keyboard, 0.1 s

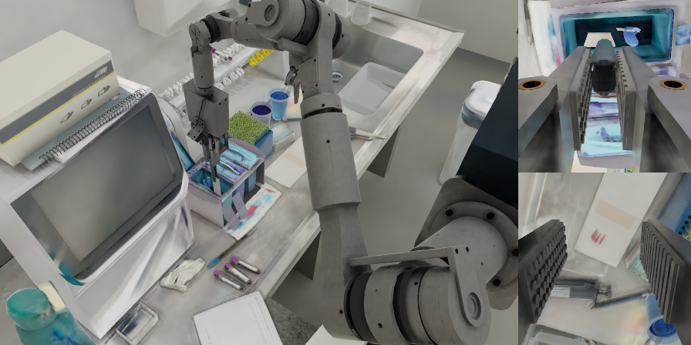R 117 693 897, 0 100 1, -97 0 23, 41. L -114 745 740, -1 100 1, -76 -2 65, 13. Camera 961, 0 73 68, 100 0 0

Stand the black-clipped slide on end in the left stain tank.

L> d1 f6 x4
